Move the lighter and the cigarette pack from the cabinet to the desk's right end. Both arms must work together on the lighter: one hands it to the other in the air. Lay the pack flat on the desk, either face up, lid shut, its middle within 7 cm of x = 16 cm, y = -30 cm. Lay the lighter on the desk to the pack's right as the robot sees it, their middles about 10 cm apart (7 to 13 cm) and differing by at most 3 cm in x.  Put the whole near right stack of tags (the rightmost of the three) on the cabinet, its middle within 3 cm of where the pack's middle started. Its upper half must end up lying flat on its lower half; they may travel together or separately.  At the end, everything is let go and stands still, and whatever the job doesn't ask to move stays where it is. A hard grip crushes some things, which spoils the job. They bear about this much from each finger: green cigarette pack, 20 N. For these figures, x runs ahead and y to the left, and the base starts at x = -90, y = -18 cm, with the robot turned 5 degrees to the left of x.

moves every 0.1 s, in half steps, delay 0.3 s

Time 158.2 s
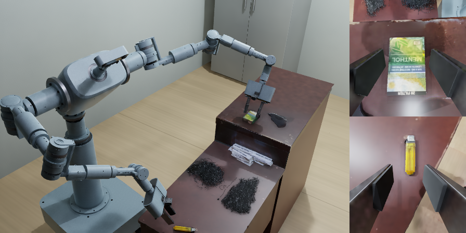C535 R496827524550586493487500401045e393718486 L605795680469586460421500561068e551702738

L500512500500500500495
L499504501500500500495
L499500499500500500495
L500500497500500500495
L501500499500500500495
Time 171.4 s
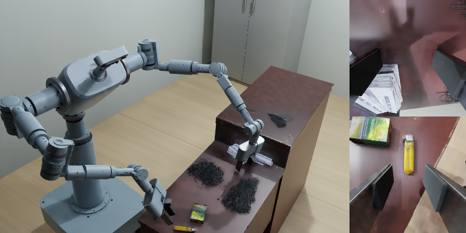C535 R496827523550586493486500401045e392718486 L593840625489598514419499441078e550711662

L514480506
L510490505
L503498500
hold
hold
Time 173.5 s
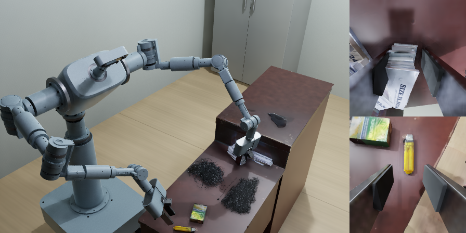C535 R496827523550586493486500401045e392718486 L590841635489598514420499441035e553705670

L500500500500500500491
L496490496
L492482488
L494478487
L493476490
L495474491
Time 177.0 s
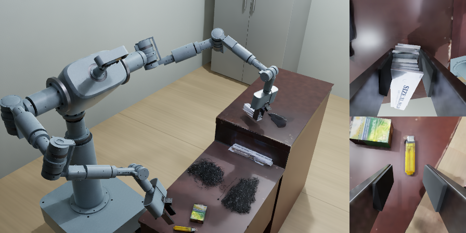C535 R496827523550586493487500401045e393718486 L613792672490599513420500441034e555688711

L500508497
L500518497
L500522500
L500520500
L499518499
L499516499
L500512500
L500510500
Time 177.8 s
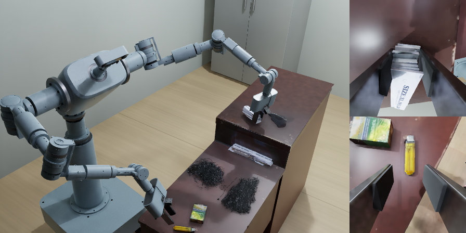C535 R496827523550586493487500401045e393718486 L613798672489598514419499441034e556690710

L499506499501498501523
L499502499501498501523
L500500500500500500509
L500498500
L502488496
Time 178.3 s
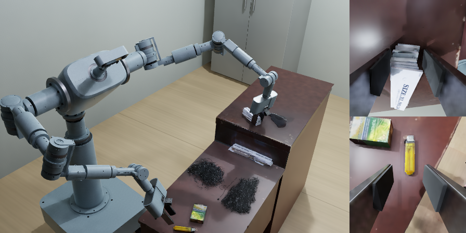C535 R496827523550586493487500401045e393718486 L613800672489598514420499440056e556691709

L503480494
L504476496
L503474494
L505474493
L505474493
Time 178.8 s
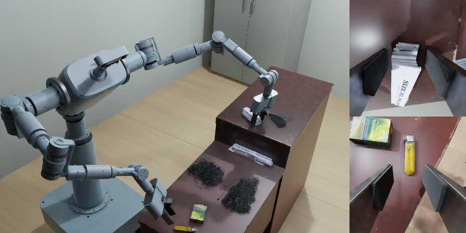C535 R496827523550586493487500401045e393718486 L613796671489598514420499440056e556690708

L503474494
L503474494
L503476494
L505476493
L504486496
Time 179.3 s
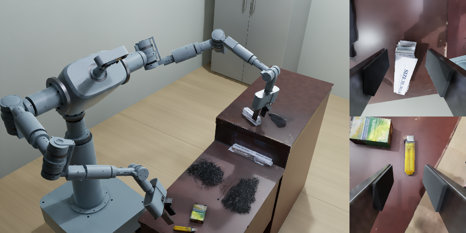C535 R496827523550586493487500401045e393718486 L614790670489598514420499440056e555688708

hold
hold
hold
hold
hold
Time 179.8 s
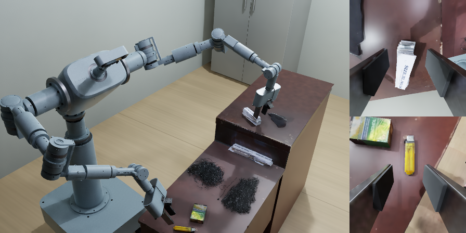C535 R496827523550586493487500401045e393718486 L615787669489598514420499440056e555687707

hold
hold
hold
hold
hold
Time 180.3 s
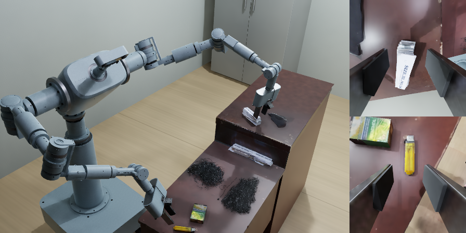C535 R496827523550586493487500401045e393718486 L615787669489598514420499440056e555687707

hold
hold
hold
hold
hold
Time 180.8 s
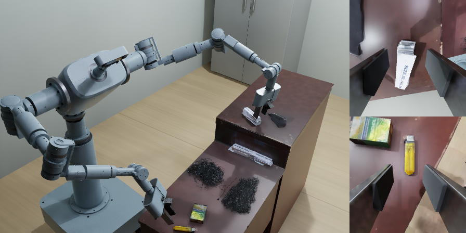C535 R496827523550586493487500401045e393718486 L615787669489598514420499440056e555687707

done
